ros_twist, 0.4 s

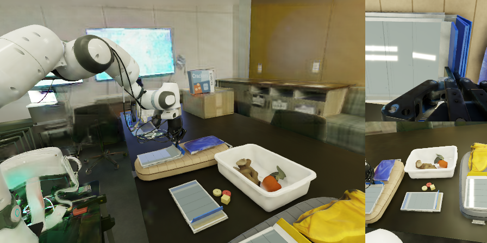R 595 429 124, 0 -4 -100, 100 2 0, 4. Camera 299 -452 546, 34 89 -29, 92 -38 -7

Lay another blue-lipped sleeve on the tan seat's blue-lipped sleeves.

twist: {linear: {x: -0.002, y: -0.001, z: 0.001}, angular: {x: 0.01, y: 0.00, z: 0.00}}
gripper: {position: 0.000}
